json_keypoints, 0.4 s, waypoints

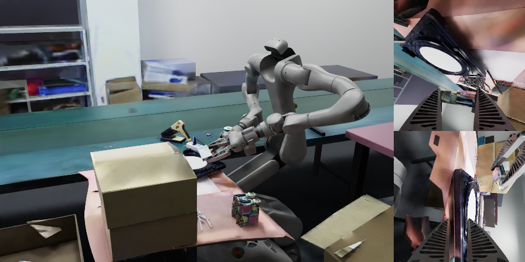R 327 -32 32, 86 38 -34, 31 14 94, 38. L 408 145 127, 81 -38 -45, 26 91 -32, 78. Camera 1006 1629 822, -32 -88 -34, -94 34 0
{"right": {"points": [223.9, -77.4, 73.5, 317.8, -35.7, 5.1, 336.1, -27.6, 59.7]}, "left": {"points": [311.7, 191.4, 181.3, 421.1, 190.0, 111.7, 395.7, 100.5, 142.8]}}

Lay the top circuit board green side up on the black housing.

{"right": {"points": [223.6, -77.9, 73.8, 317.0, -36.2, 4.2, 336.1, -28.0, 60.7]}, "left": {"points": [324.4, 129.9, 141.6, 433.3, 92.0, 97.4, 403.0, 43.0, 102.7]}}
